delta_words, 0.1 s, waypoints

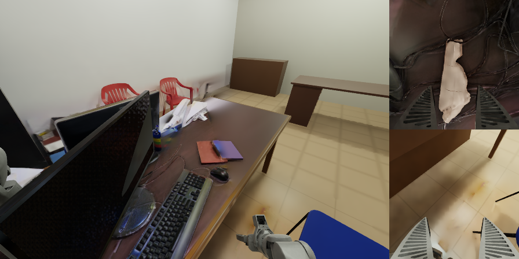R 272 843 401, 3 85 52, 100 -3 -1, 119. L -517 622 302, -8 99 15, -87 0 -49, 97. Base. Camera 670, 0 50 86, 100 0 0

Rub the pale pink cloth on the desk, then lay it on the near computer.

R right 0 L left 1 down 8 tipaway 0 open 2 B500500500
